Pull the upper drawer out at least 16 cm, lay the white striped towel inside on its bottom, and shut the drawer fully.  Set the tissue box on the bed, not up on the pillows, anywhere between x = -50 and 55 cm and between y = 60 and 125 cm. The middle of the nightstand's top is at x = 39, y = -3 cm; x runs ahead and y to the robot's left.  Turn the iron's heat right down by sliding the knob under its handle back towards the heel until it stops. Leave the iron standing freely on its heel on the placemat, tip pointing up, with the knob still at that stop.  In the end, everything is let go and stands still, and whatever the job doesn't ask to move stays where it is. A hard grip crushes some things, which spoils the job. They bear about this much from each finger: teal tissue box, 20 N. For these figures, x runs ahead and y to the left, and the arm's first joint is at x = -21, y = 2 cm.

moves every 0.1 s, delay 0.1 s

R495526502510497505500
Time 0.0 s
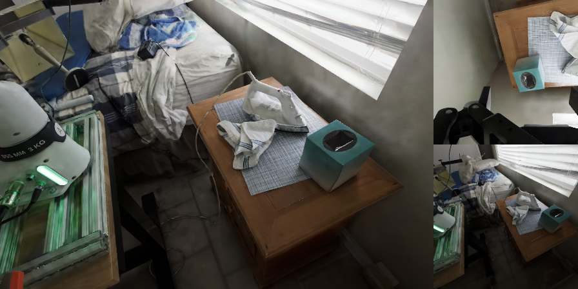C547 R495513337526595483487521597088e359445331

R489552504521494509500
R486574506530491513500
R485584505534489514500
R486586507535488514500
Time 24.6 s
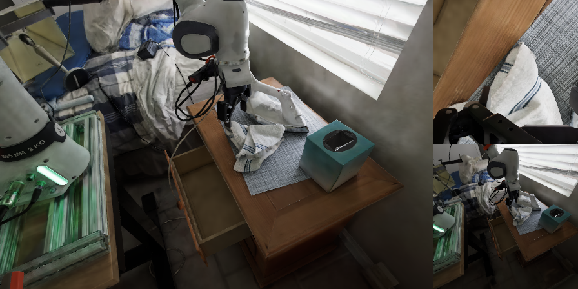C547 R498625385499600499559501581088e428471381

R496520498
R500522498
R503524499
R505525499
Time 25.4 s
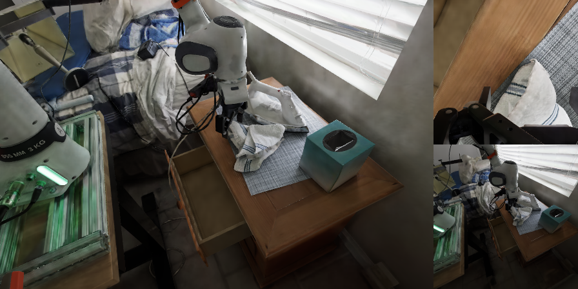C547 R495638385496600500558502581088e434479383

R507511499500502497500
R507505499500502496500
R506501500501502496500
R505500500501502496500
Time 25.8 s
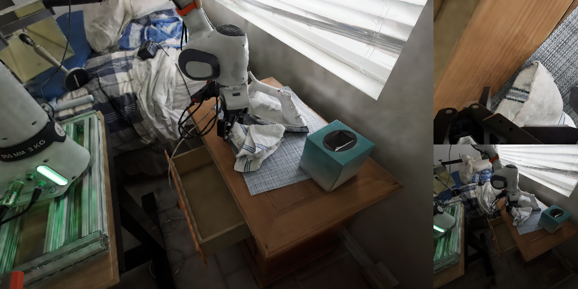C547 R496641385496600499559503581088e436481384

R504500499500501497500
R503500499
hold
hold
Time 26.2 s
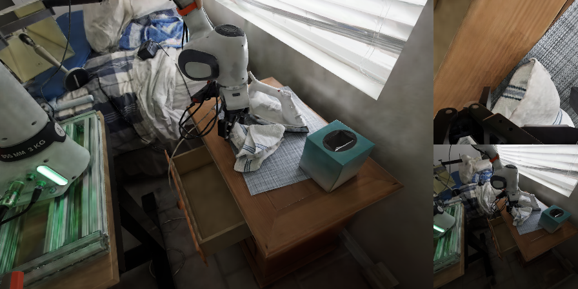C547 R497641385498600500559501580088e436482384

hold
hold
hold
hold
hold
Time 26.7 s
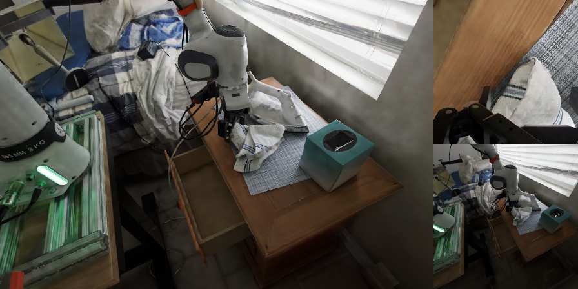C547 R497641385499600500559501581088e436482384

hold
R500499498
R500499498
R500499498
hold
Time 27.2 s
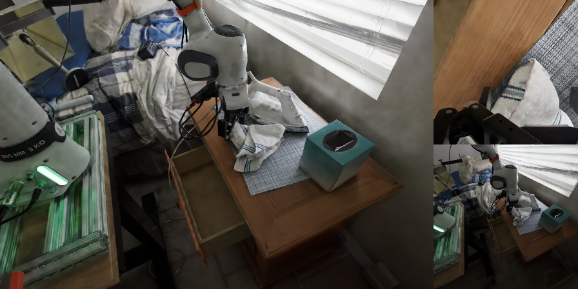C547 R497641385499600500559501581088e436482384

hold
hold
hold
R499500499500501500460
R499500499500501500460
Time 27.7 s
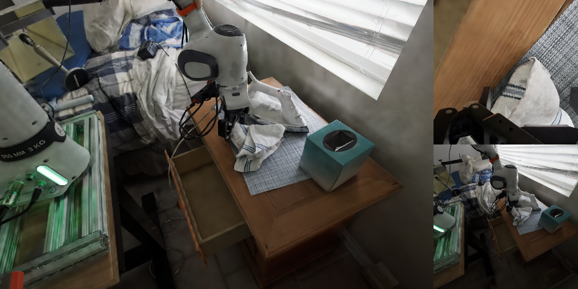C547 R497641385499600499559501581086e436482384

R499500499500501500460
R499500500500500500460
R500499500500500500460
R500499500500500500460
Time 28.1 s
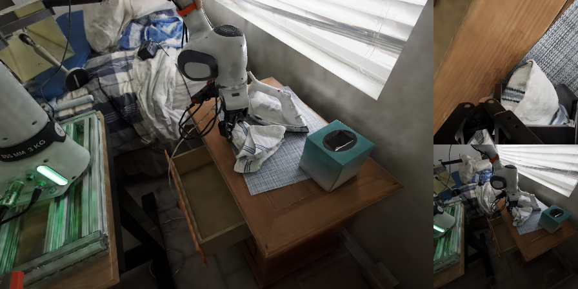C547 R497641385499600499559501580065e436482384

R500499500500500500460
R500499500500500500460
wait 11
R499494500
R498489500
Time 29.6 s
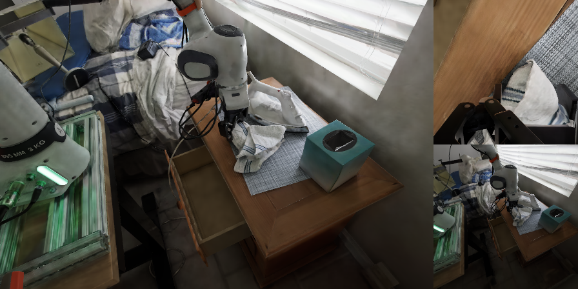C547 R497641385499600499559501580065e435481384

R497484500
R496480500
R494478500
R493477500
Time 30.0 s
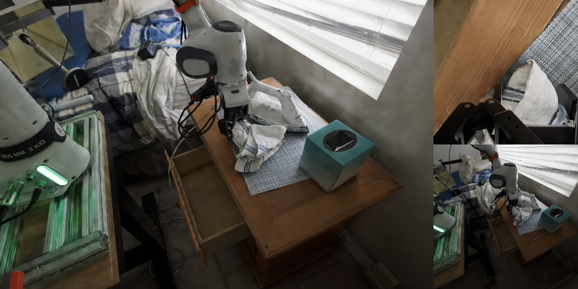C547 R497637384501600499559500581065e433479384

R493483501
R493488501
R494494501
R494497501
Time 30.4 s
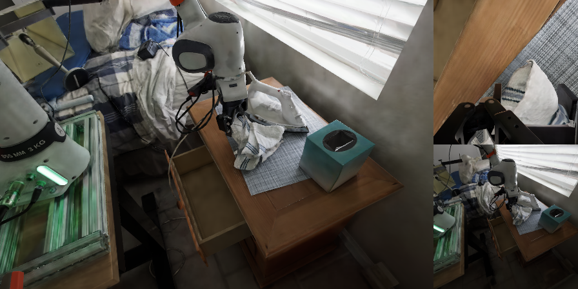C547 R497633384502600499559500580065e431476383

R495498501
R496498502
R497497502
R498497502
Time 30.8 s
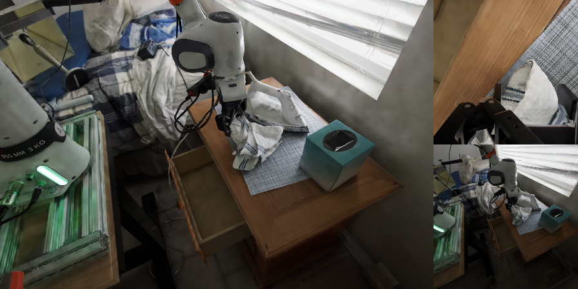C547 R496633384500600499559501581065e431476383

R499498501
hold
hold
hold
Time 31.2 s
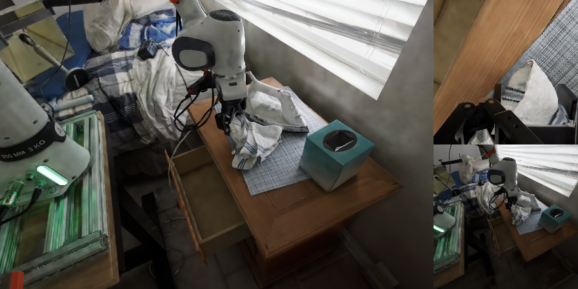C547 R496632384499600500559501580065e431475383

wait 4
R500489498500499500490
R499477497500498500490
R498466495501497500490
R496459496501497500490
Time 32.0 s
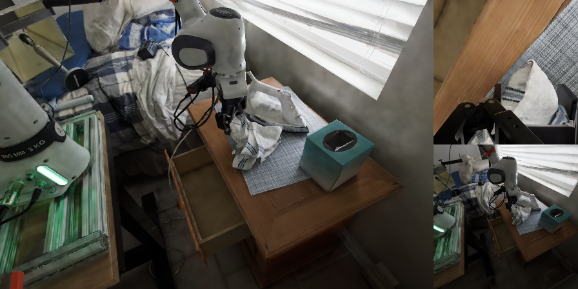C547 R496630383499600499558502581065e430473382

R492455494501495500490
R489454491501494500490
R485453487501492500490
R482453483502491500490
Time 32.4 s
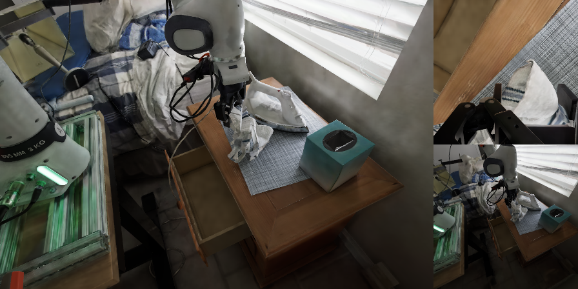C547 R495617380500600498553502585064e423463376

R480452481502490500490
R479451481502489501490
R478451482503488501490
R479450483503488500490
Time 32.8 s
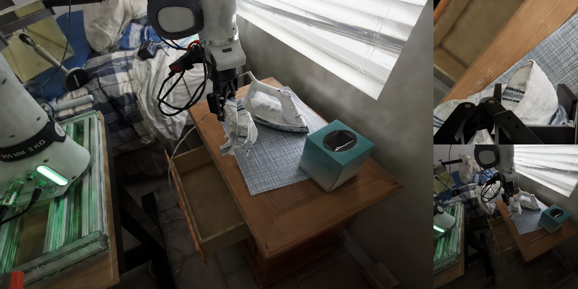C547 R492606373500600497545503589064e416455368

R484464491504492500490
R488477500504496500490
R493488505504498500490
R499494506
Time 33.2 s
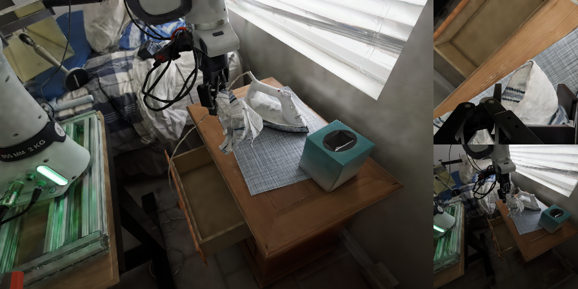C547 R487596369499600499537501593064e409447356

R502497505
R505497504
R505497503
R506497501
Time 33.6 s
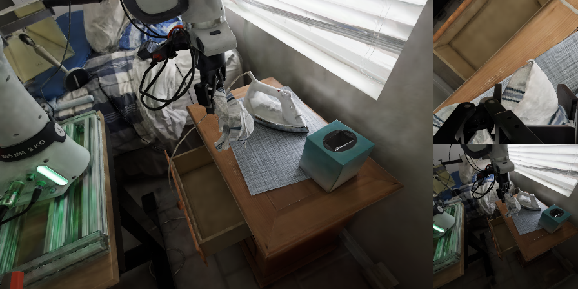C547 R486595370499600500536501593064e408447354

R505497501
R504498500
R503499500
hold
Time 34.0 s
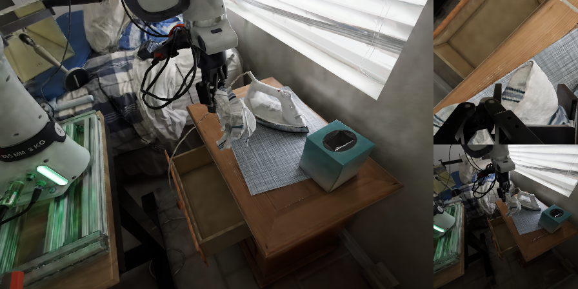C547 R487595370500600500537500593064e408447354

hold
hold
hold
hold
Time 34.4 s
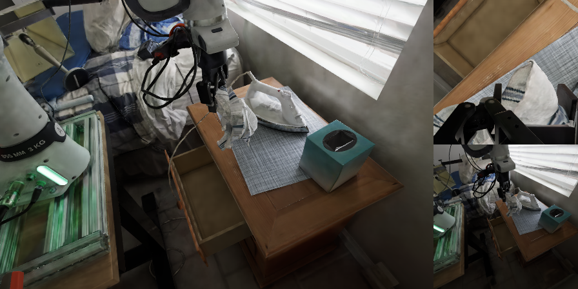C547 R487595370500600500537500593064e408447354

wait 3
R483504490500492504490
R466507479501484507490
R450510470502476510490
R441509466504473512490
R439509467505472513490
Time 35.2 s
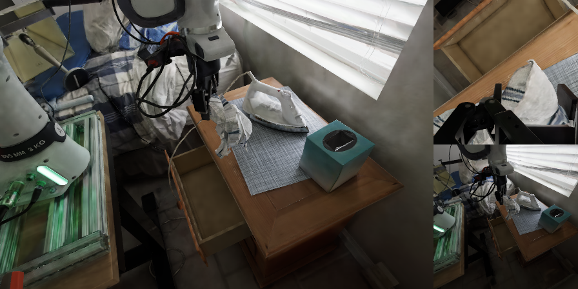C547 R477598363492600496520505598064e407446351

R440509469506472513490
R446518475506474511490
R452527479505477510490
R464538485503482508490
